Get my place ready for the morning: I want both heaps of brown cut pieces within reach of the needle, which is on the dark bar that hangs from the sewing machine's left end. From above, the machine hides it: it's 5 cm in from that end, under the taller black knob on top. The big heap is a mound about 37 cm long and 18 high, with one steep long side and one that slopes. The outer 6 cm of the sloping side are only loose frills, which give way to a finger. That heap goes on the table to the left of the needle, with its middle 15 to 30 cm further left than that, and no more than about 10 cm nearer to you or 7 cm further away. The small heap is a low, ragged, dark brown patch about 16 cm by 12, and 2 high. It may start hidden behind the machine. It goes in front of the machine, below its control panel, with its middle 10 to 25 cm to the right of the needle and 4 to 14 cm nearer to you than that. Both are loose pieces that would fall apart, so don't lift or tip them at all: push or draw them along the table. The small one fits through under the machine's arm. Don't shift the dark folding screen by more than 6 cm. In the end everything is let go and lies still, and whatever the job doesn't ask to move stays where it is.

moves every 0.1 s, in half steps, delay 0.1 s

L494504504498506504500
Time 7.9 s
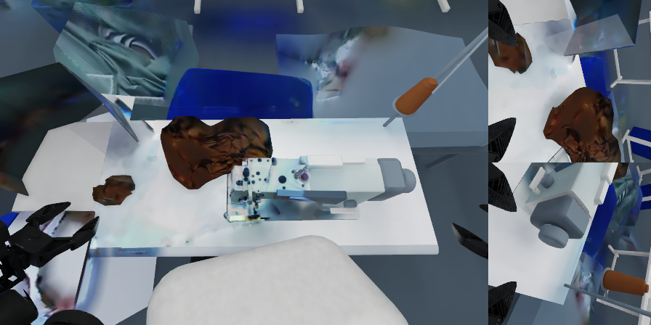C569 R643657279464560572588495548092e598641186 L394663282533560573592498460093e422640173

L487508507496510506500
L473520516487524513500
L462528523482534521500e386456528
L448534532478544526492e368440547
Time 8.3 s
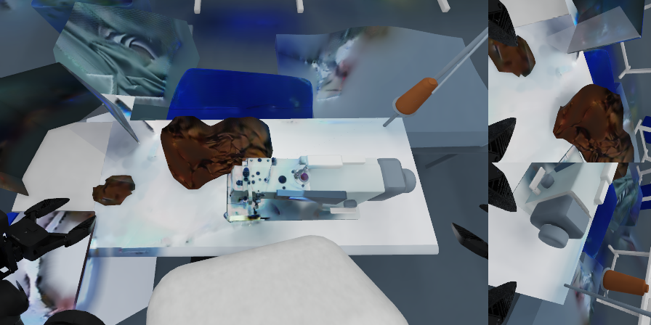C569 R643657279464560572588495548092e598641186 L389666285537568563585503447093e411636177

L443542534474550528492
L437544536472552530490
L437542536472552530493
L437544536474550530492
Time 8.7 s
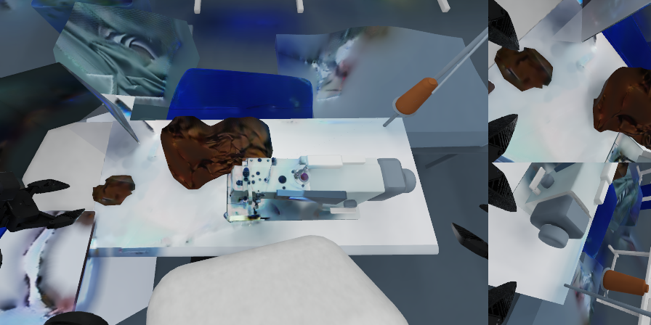C569 R643657279464560572588495548092e598641186 L377674292539586534558506418083e388622192

L439546534474550530495
L448552528478544524494e447420600
L452556525484536521500e465430594
L459564515489528515500
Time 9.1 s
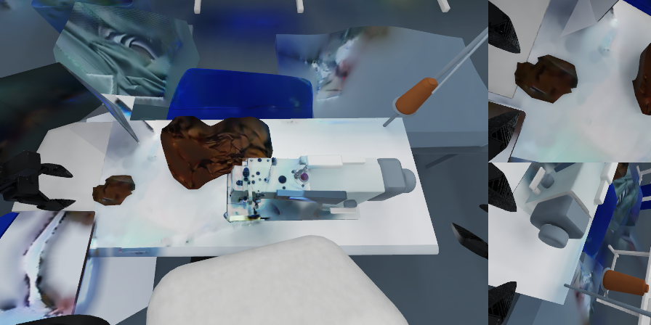C569 R643657279464560572588495548092e598641186 L366686300529595509525502403076e376609213

L465566514493524512500
L469568512495522512500
L473568516497522510500
L487552515498516504500
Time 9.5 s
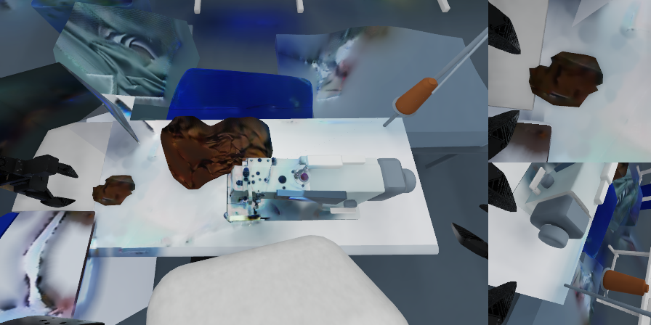C569 R643657279464560572588495548092e598641186 L359698302522598503509501400076e377608225

L493536514498510502500
L495516510
L500506504
hold
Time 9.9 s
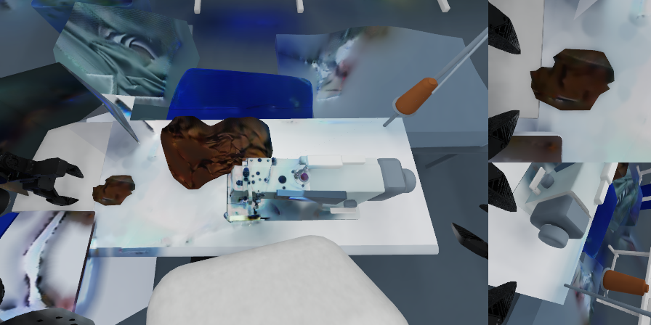C569 R643657279464560572588495548092e598641186 L358702304521598501505500400076e380613232

hold
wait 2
L502514500
L504526502
L508540503
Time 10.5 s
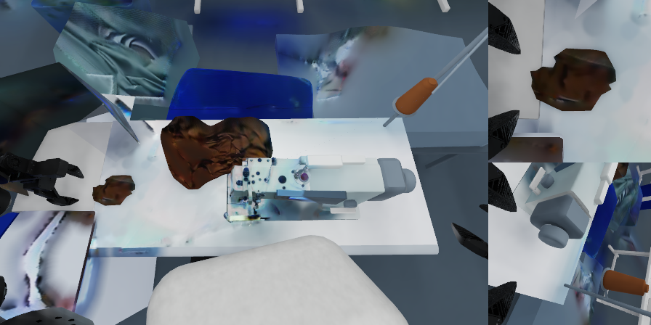C569 R643657279464560572588495548092e598641186 L359705304521598500505499400076e382614233

L508548503
L518546501500502498500
L530538502500502494500
L550520502501506490500
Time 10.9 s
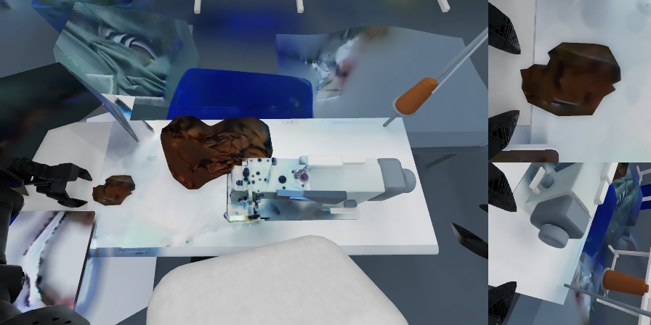C569 R643657279464560572588495548092e598641186 L363714304524597500503500400076e385618236

L566506501499510486500
L574500499501514484500
L574498499501514484500
L573498493499512484500
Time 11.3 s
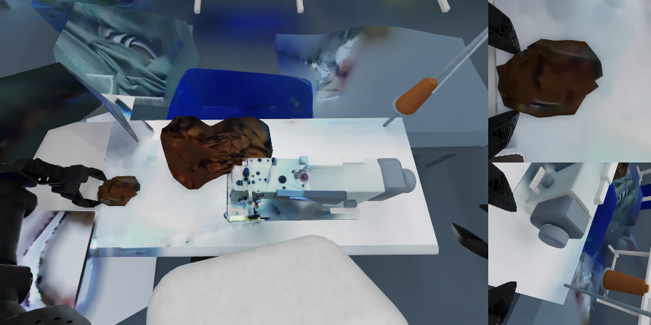C569 R643657279464560572588495548092e598641186 L376715303532595498495499400076e386621236

L575498493499510484500
L577500484499510484500
L580500478499510484500
L578500472497510486500
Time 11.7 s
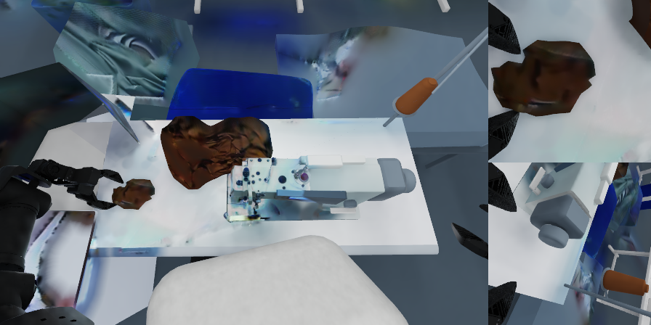C569 R643657279464560572588495548092e598641186 L392714301543590494487500401076e387623232

L578500470497510486500
L578500470497510484500
L578500470497510484500
L578500470499508486504
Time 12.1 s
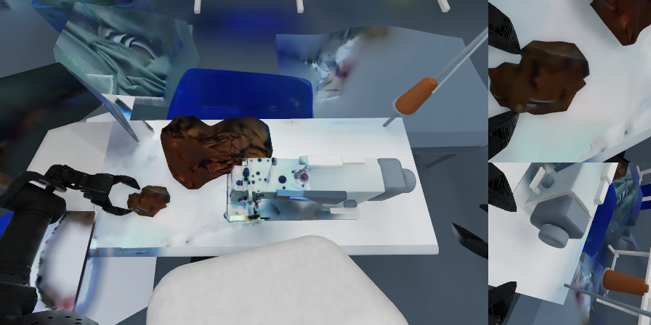C569 R643657279464560572588495548092e598641186 L410714294553584489480500402076e387626226

L578500470499506486500
L580498472497502488500e511520465
L580498476499498490500e511520461
L582496476501496490500
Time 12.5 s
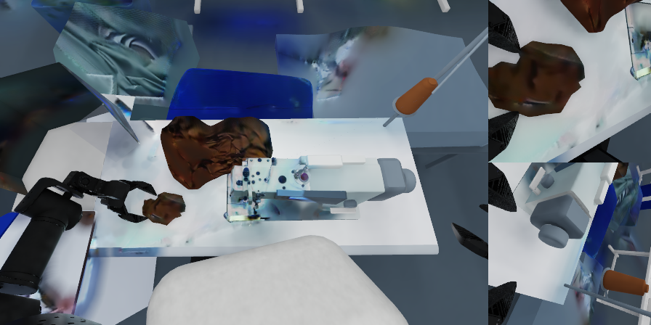C569 R643657279464560572588495548092e598641186 L426714289559580488479500402079e389629219

L578496474499494490500
L580496474499496488500
L580496474499496490500
L582496476499496490500
